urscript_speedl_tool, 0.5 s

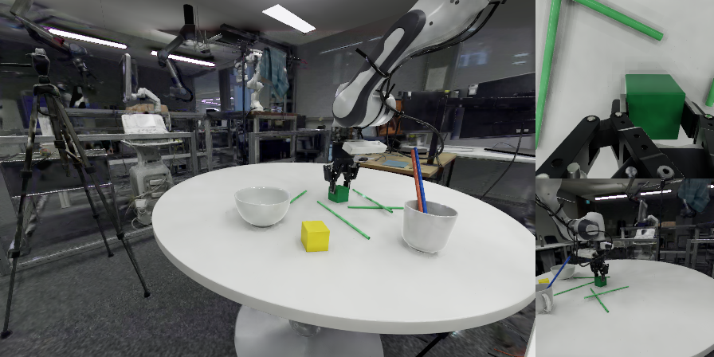R 253 227 696, 1 100 0, -94 1 -34, 51. Camera 271, 0 26 97, 100 -1 0

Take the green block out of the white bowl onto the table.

speedl(in_tool([0.000, 0.001, 0.000, 0.00, 0.00, 0.00]), a=5)
rq_move(224)
